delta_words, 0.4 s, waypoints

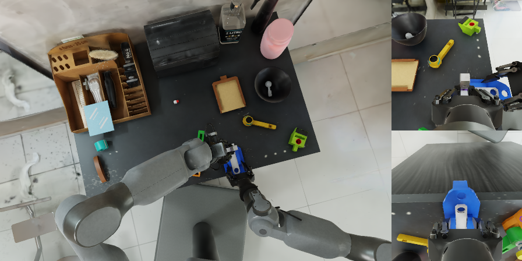R 164 1129 -1, -14 82 56, -97 0 -25, 54. L 151 1086 58, 54 83 14, 26 -1 -97, 18. Camera 1150, 1 99 12, 100 -1 0

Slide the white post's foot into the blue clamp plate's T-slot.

R right 2 down 4 near 1 tipaway 0 close 14 L right 1 down 3 near 11 tipnear 1 close 13
